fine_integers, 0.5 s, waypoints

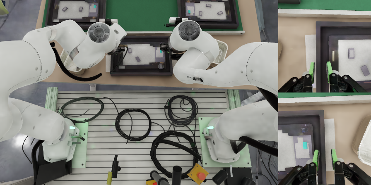R 365 -152 66, 32 0 -95, 1 -100 0, 24. L 359 139 59, 31 0 -95, 1 -100 0, 24. Camera -144 10 973, 31 0 -95, 0 -100 0
36480,-15242,6575,-30982,-145,-5056,2429,35930,13913,5910,31017,135,4986,2386

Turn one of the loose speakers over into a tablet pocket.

38147,-28575,15955,-31334,-16,-2977,2366,38039,5564,6696,31415,1050,-26,2375
